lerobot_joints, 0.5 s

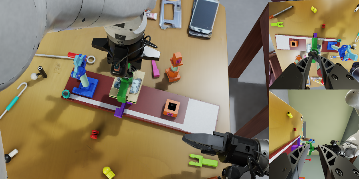R joints -10 -34 -58 -98 -47 -5 -68, 282 -68 159, 11 99 7, -7 -7 100, 25. L joints -49 -92 71 -95 -11 -42 -20, 423 100 209, 1 2 -100, 11 99 2, 25. Camera 92 42 834, 40 4 -91, 11 -99 0
{"right_j1.pos": -9.7, "right_j2.pos": -34.3, "right_j3.pos": -58.5, "right_j4.pos": -97.7, "right_j5.pos": -47.1, "right_j6.pos": -4.9, "right_j7.pos": -68.0, "right_grip.pos": 28, "left_j1.pos": -48.9, "left_j2.pos": -91.9, "left_j3.pos": 71.2, "left_j4.pos": -94.8, "left_j5.pos": -11.5, "left_j6.pos": -42.0, "left_j7.pos": -20.1, "left_grip.pos": 27}

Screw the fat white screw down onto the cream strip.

{"right_j1.pos": -9.7, "right_j2.pos": -34.3, "right_j3.pos": -58.5, "right_j4.pos": -97.7, "right_j5.pos": -47.1, "right_j6.pos": -4.9, "right_j7.pos": -68.0, "right_grip.pos": 29, "left_j1.pos": -43.7, "left_j2.pos": -80.0, "left_j3.pos": 60.5, "left_j4.pos": -94.9, "left_j5.pos": 31.5, "left_j6.pos": -50.3, "left_j7.pos": -3.7, "left_grip.pos": 28}
